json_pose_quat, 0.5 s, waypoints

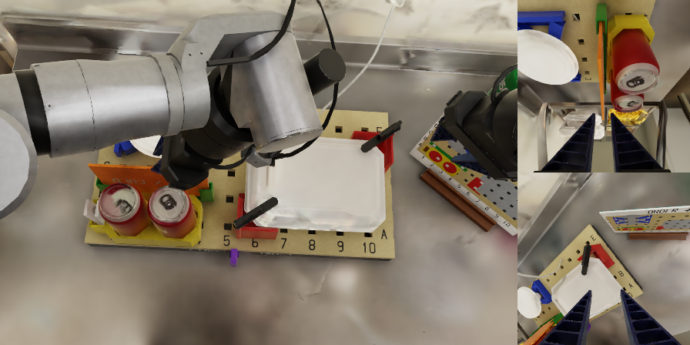R 425 -254 241, 33 11 -94, -59 -76 -29, 39. L 393 143 209, 0 48 -88, -100 -1 -1, 22. Camera 149 13 857, 34 -2 -94, 5 -100 3
{"right": {"position": [0.425, -0.254, 0.241], "rotation": [0.108, -0.927, 0.332, -0.137], "gripper": 0.039}, "left": {"position": [0.393, 0.143, 0.209], "rotation": [0.176, -0.691, 0.680, 0.171], "gripper": 0.022}}

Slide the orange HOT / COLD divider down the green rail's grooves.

{"right": {"rotation": [0.108, -0.928, 0.329, -0.136], "gripper": 0.040}, "left": {"position": [0.395, 0.140, 0.242], "rotation": [0.176, -0.692, 0.679, 0.168]}}
